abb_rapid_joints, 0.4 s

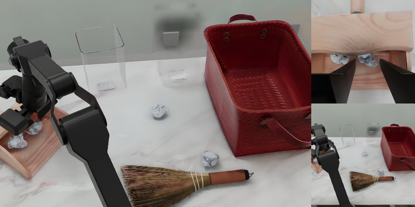R joints 7 141 127 -63 -9 -27, 524 94 46, 21 18 -96, 58 -81 -2, 46. Camera -262 117 762, 67 -32 -67, -43 -90 0
MoveAbsJ [7.4,140.6,127.2,-62.8,-8.7,-27.0], vmax, fine, tool0;
g_MoveTo 46.2;

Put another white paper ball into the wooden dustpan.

MoveAbsJ [7.0,139.1,129.2,-66.5,-8.9,-27.7], vmax, fine, tool0;
g_MoveTo 67.7;
